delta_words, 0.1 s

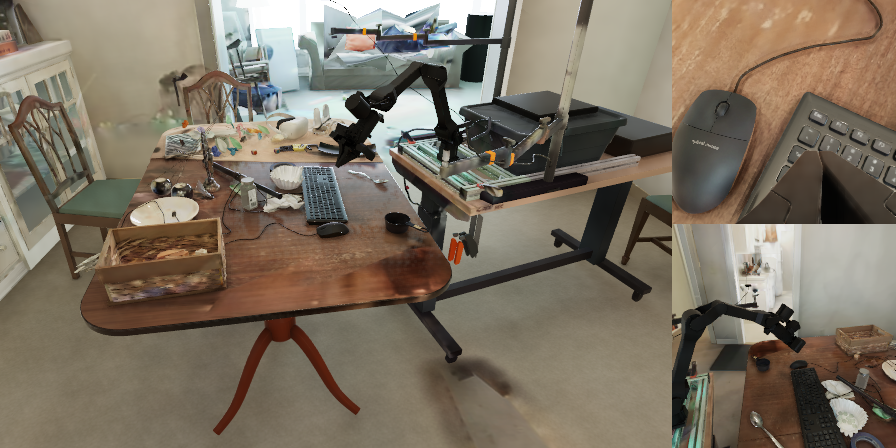R 10 560 1332, -57 73 -38, -56 -1 83, 0. Camera 758, 0 51 86, 100 0 0

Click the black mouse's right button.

R left 18 down 48 near 38 ccw 3 tipright 2
